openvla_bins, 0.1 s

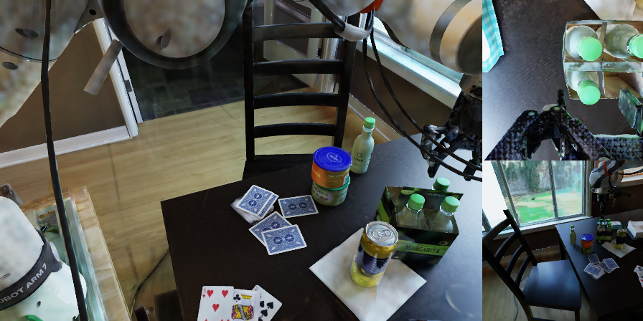R 393 24 609, 3 78 63, -98 -9 16, 58. Camera 623, -4 -75 -66

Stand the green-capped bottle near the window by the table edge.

128 128 128 128 127 128 170
